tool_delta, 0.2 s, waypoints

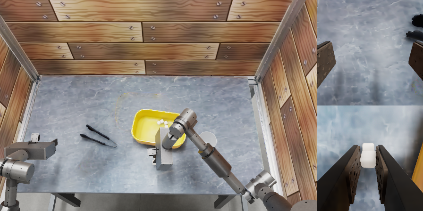R -21 1126 368, -25 97 -2, -4 1 100, 15. L -478 1041 412, 2 81 59, 100 -1 -1, 78. Camera 1188, -1 87 49, 100 1 0

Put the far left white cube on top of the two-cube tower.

R505500508500500500495 L499498501500500500500
